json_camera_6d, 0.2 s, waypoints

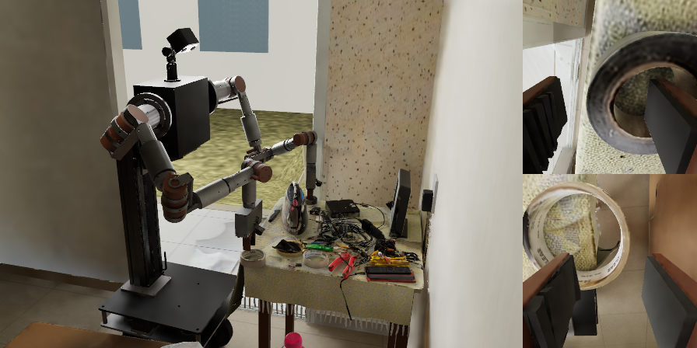R -42 245 1636, -1 94 34, -35 31 -88, 35. L 228 99 2208, 0 94 34, -8 33 -94, 44. Camera 876, 0 -94 -34
{"right": {"position": [-0.042, 0.245, 1.636], "rotation": [0.938, 0.124, -0.325, -0.348, 0.313, -0.884], "gripper": 0.035}, "left": {"position": [0.228, 0.099, 2.208], "rotation": [0.997, 0.025, -0.078, -0.082, 0.334, -0.939], "gripper": 0.044}}

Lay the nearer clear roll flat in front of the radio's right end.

{"right": {"position": [-0.042, 0.244, 1.636], "rotation": [0.938, 0.124, -0.325, -0.348, 0.313, -0.884], "gripper": 0.035}, "left": {"position": [0.228, 0.102, 2.209], "rotation": [0.997, 0.025, -0.077, -0.081, 0.336, -0.938], "gripper": 0.043}}
